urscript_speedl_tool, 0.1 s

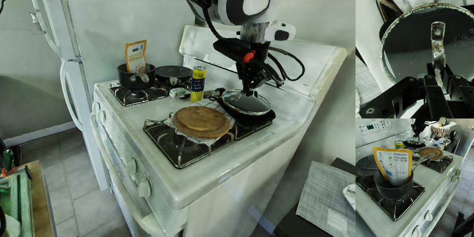R 245 219 544, 17 97 14, -32 -8 94, 16. Camera 341, 2 53 85, 100 -4 0

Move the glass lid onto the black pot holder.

speedl(in_tool([0.016, -0.005, 0.075, -0.02, 0.01, 0.03]), a=5)
rq_move(255)
